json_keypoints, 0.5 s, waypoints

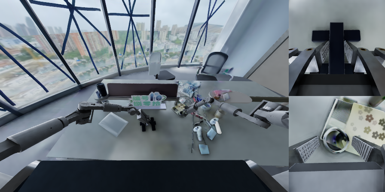R 607 -446 26, 23 30 -93, 80 -60 0, 78. L 483 -56 37, 4 -51 -86, -100 -6 -1, 37. Base. Camera 58 -2 811, 73 0 -68, 0 -100 0
{"right": {"points": [579.5, -482.2, 136.9, 567.6, -417.0, 25.5, 645.8, -475.3, 25.8]}, "left": {"points": [478.1, 5.4, 139.4, 454.2, -57.9, 36.3, 511.0, -54.6, 36.8]}, "base": [0.0, 0.0, 0.000]}

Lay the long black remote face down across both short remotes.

{"right": {"points": [579.1, -482.4, 133.1, 566.2, -416.3, 21.8, 646.7, -476.6, 22.1]}, "left": {"points": [480.9, 6.9, 138.3, 475.3, -55.6, 35.5, 495.2, -54.4, 35.7]}, "base": [-0.2, -0.3, 0.001]}
